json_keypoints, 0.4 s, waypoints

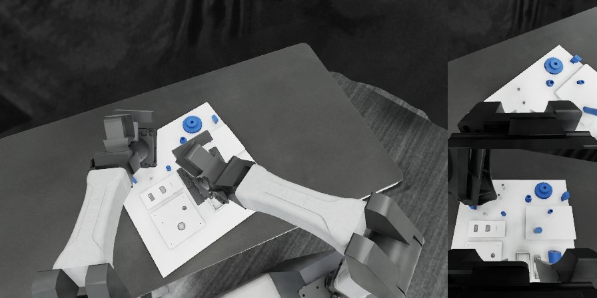R 354 -57 65, 49 9 -86, 17 -99 -1, 62. L 512 64 52, 54 -28 -79, -47 -88 0, 31. Camera 147 0 762, 38 -18 -91, -43 -90 0
{"right": {"points": [295.2, -67.6, 169.2, 347.5, -16.4, 65.7, 361.5, -97.0, 65.1]}, "left": {"points": [447.2, 97.9, 147.3, 499.6, 41.4, 51.9, 523.4, 86.0, 52.0]}}

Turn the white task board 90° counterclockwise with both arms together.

{"right": {"points": [305.7, -65.5, 143.6, 357.5, -14.7, 39.7, 371.4, -95.0, 39.3]}, "left": {"points": [459.0, 89.3, 129.1, 511.6, 32.7, 33.9, 535.7, 78.1, 34.0]}}
